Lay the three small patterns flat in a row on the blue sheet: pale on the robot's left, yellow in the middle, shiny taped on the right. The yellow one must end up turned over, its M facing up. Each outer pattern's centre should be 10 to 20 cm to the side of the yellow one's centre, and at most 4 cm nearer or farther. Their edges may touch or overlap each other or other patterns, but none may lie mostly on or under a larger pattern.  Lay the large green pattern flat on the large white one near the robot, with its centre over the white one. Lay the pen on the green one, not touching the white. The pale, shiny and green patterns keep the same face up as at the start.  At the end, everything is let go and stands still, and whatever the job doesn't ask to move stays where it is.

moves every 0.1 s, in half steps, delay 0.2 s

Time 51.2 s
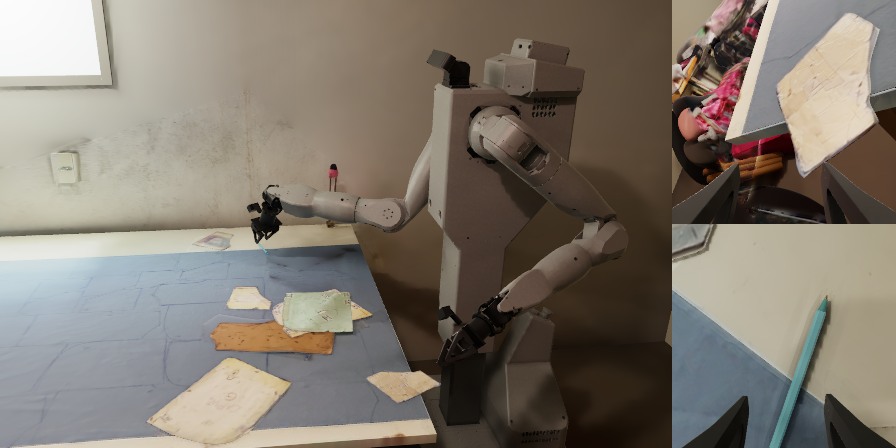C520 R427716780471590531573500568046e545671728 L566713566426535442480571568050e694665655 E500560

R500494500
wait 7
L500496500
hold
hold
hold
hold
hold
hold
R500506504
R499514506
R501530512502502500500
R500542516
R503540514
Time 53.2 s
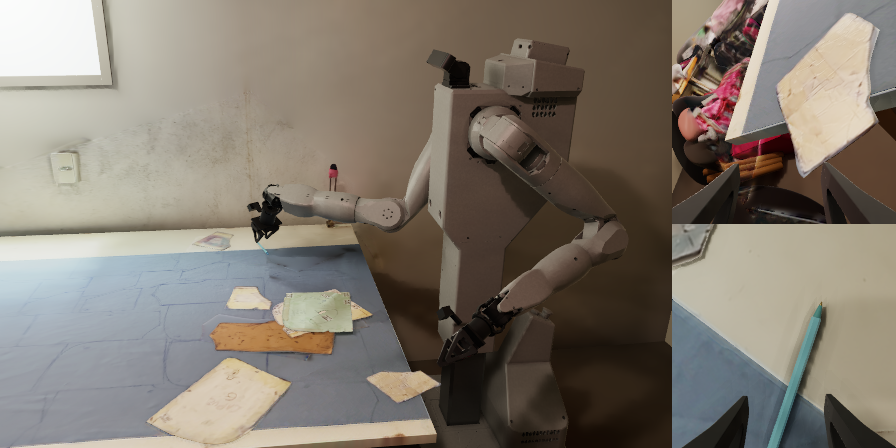C520 R427716782470590532574501567046e545671729 L566713566426535442480571568050e694665655 E500560

R505534513
R503522506502502500490e500498500
R502514502500502500490e500496496
R502510500500500500460
R500508498500500500464
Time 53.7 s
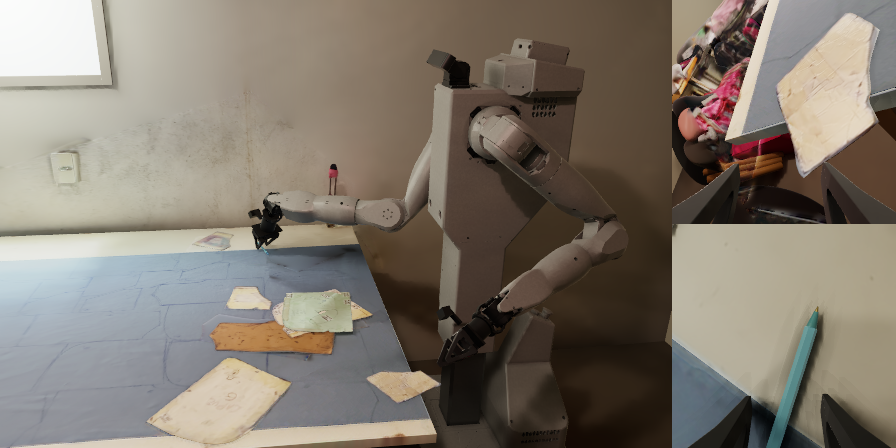C520 R427724785470590533575500566039e545672732 L566713566426535442480571568050e694665655 E500560

R502506498500500500479
R502504498500500498494
R502492498500498498494
R500482496500498500494
R500458498
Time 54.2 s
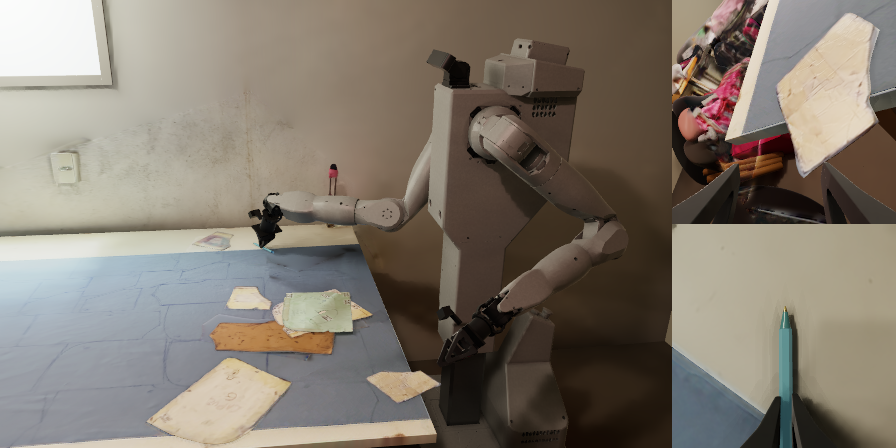C520 R426724785470590533575501566007e545672732 L566713566426535442480571568050e694665655 E500560

R502466498e497492490 Le500496498
R499458494
R499456494
R499474492e498494496 L500496498e500498500
R497474494
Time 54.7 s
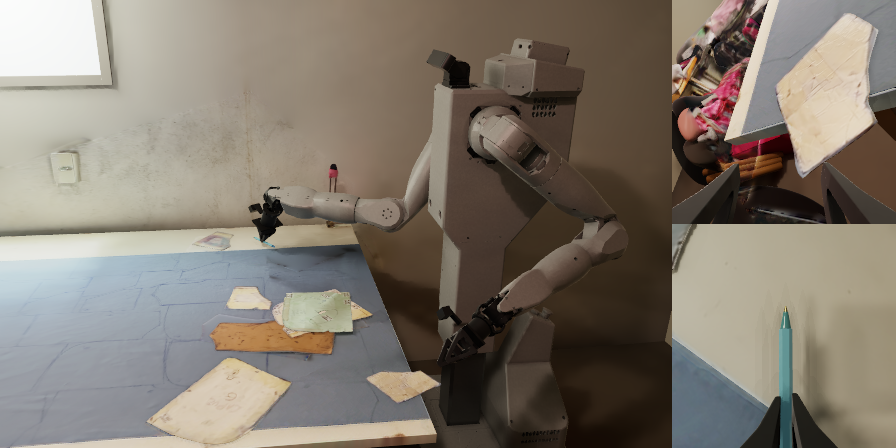C520 R427718786471590534575499566007e544671731 L566713566426535442480571568050e694665655 E500560

R500486498
R500494498
hold
hold
hold
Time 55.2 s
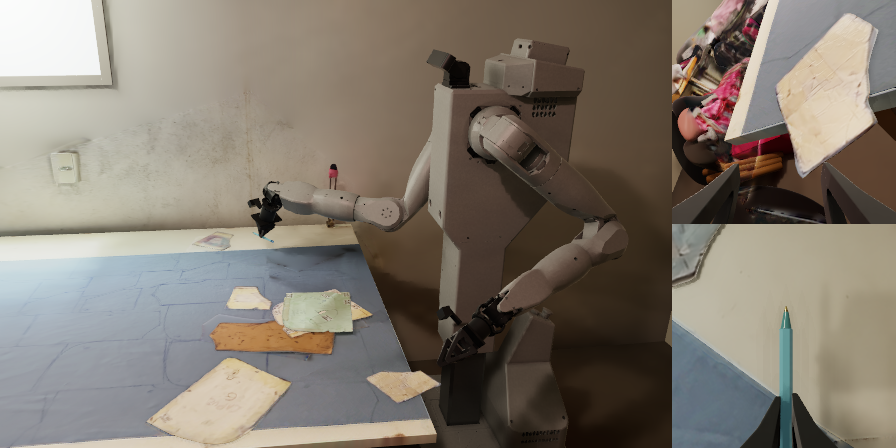C520 R427713785470589533575500566007e545671730 L566713566426535442480571568050e694665655 E500560

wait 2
R508496483500492500494
R516494465500486500494
R535496431500470498494e582510547 Le486456499
R551498413502460500494e606512579 L500494500e482444498
R548498447503468494494e579484575 L498488500e480440498
R557498438503462492494e582482599 L498490498e478442498
R563490420503454492494e580472619 L496496502e476442496
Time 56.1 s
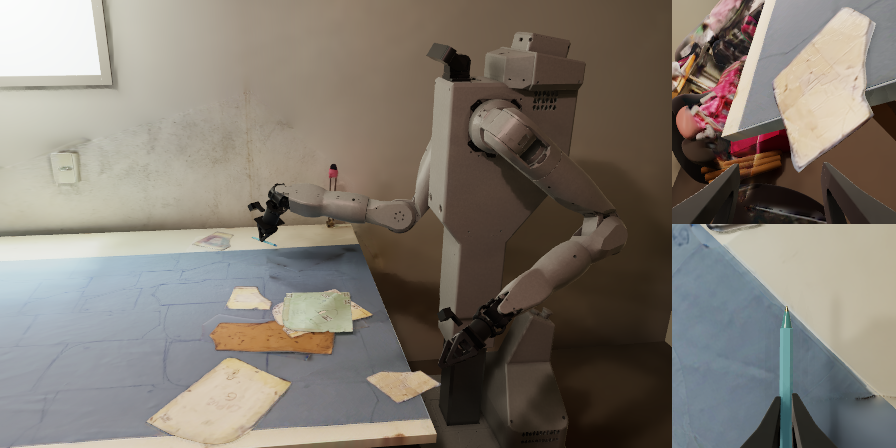C520 R430712768461589526561504579007e556674736 L567714566426535442480571568050e692661655 E500560

R568486405505448492494e571460628 L500504502e474444495
R569486395505446492494e552464636 Le480458498
R568482384505442494494e531468642 Le486472499
R571486377504438498494e513472648 L498504502
R576498369504434498494e495474646 L500510504
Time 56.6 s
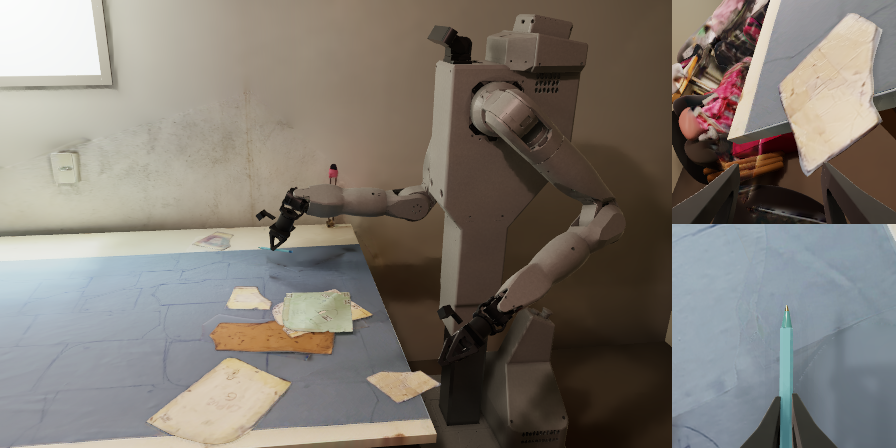C520 R442711745457590511529502596007e571672758 L566712566426535442480571568050e689652655 E500560

R579502363504430498494e474466638 L500512502
R579508355504428498494e457456624 L502510500
R575506359502428500494e439450602 L500506500
R564500366502430502494e426446577
R553498379502436504494e419446548
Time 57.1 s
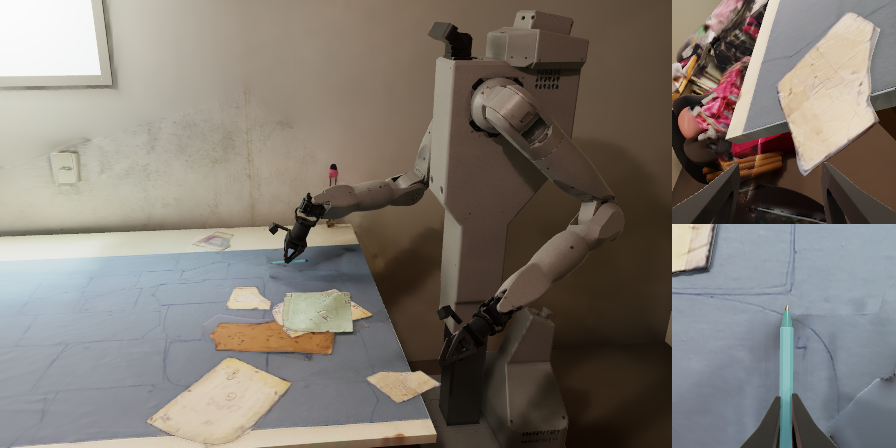C520 R456711719458591494488501599007e570667780 L566713566426535442480571568050e688650655 E500560

R542494386502442504494
R534488389503446506494
R532490389502450504494e413448485
R534490385500450504494e406444472
R529502392500456504494e418452461
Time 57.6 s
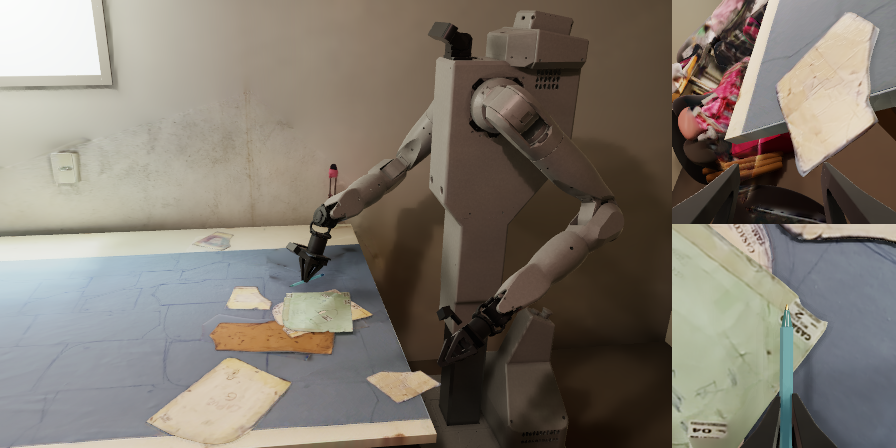C520 R474715687467590473438501579007e554657789 L566713566426535442480571568050e688651654 E500560

R525508398499462506494e429460448
R512514425500480504494
R503518450500494504494
R500520476e478486482
R507522491e473478493
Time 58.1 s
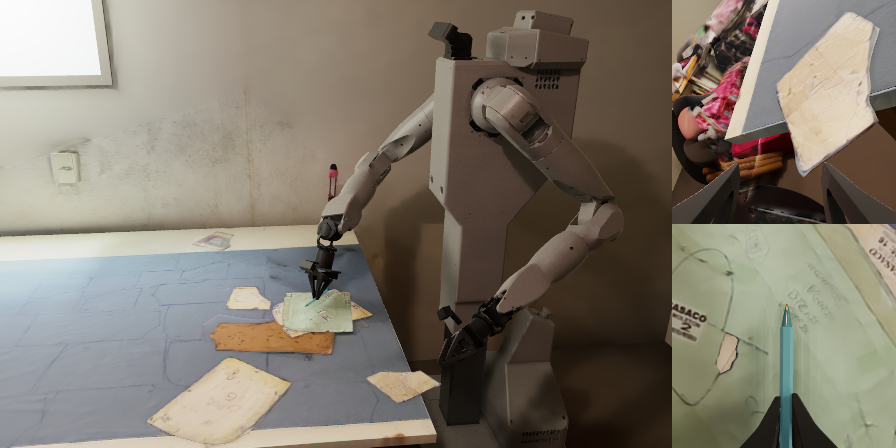C520 R483718662477590463416501554007e538647780 L566713566426535442480571568050e688651654 E500560

R498510502
R487502505
R496500502500500500514e484484502
R502500500500500500512e486486503
R504500500500498498509
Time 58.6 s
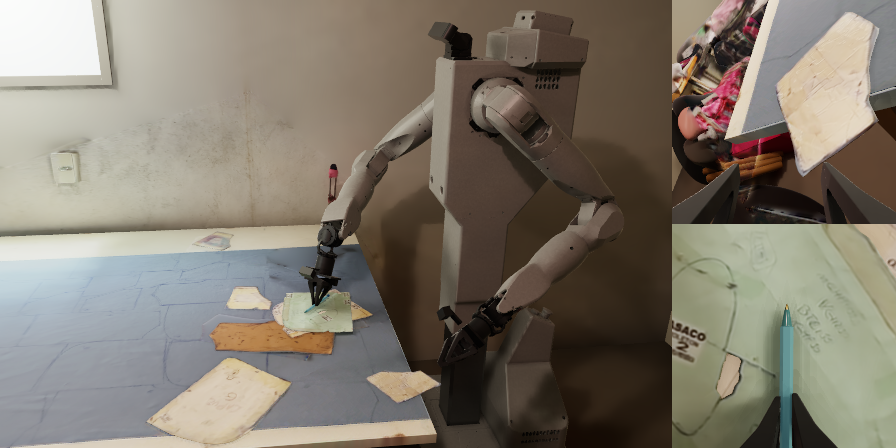C520 R483722660476590464416500554007e535645776 L566713566426535442480571568050e688651654 E500560

hold
hold
hold
R500490500500500500508
R500480502500500500508
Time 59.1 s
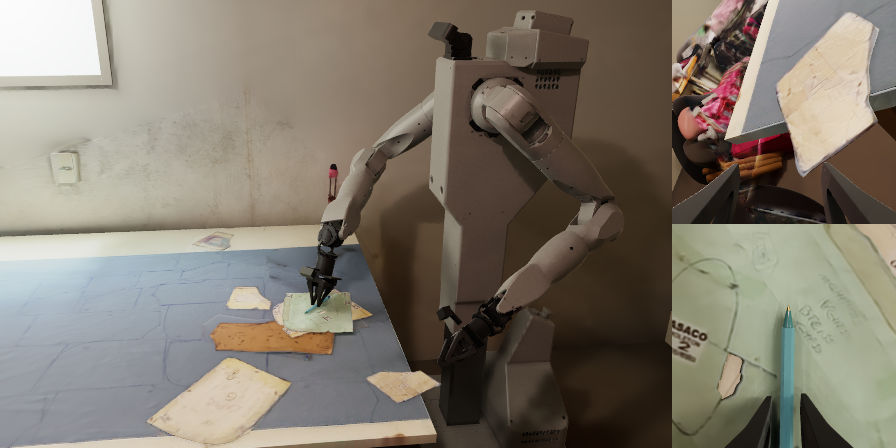C520 R483722659477590463416500554017e533644777 L566713566426535442480571568050e688651654 E500560

R500460504500500500505
R501442506e469462523
R500444504e464454520
R488446503
R482462500
